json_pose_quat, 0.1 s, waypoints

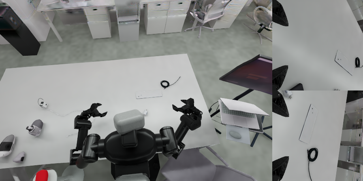R 375 -436 230, 74 34 -58, 39 -92 -3, 92. L 436 252 101, 48 -60 -64, -83 -56 -10, 92. Camera -107 -37 1415, 48 -3 -88, -9 -100 -2
{"right": {"position": [0.375, -0.436, 0.230], "rotation": [0.106, -0.871, -0.171, -0.448], "gripper": 0.092}, "left": {"position": [0.436, 0.252, 0.101], "rotation": [0.156, 0.790, -0.445, 0.393], "gripper": 0.092}}

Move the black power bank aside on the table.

{"left": {"position": [0.412, 0.214, 0.091], "rotation": [0.191, 0.723, -0.570, 0.341]}}
